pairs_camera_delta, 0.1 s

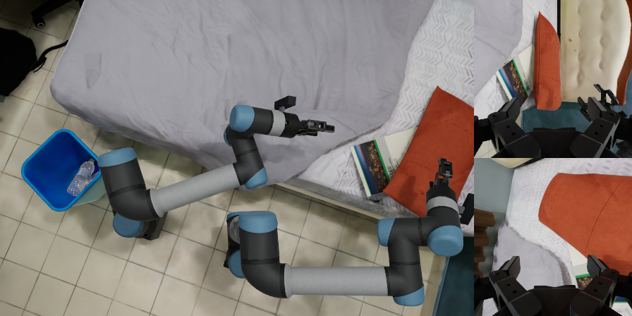R 615 45 1047, 37 -57 74, 4 80 60, 85. L 272 -85 1077, 93 11 34, 35 -5 -94, 85. Camera 1804, 0 -15 -99

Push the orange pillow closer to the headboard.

R: position x=-13 y=-74 z=-34 rotation rx=-10.1 ry=+5.6 rz=+7.3 grip=+1 | L: position x=-63 y=-40 z=-40 rotation rx=+0.0 ry=-0.6 rz=-4.1 grip=+1
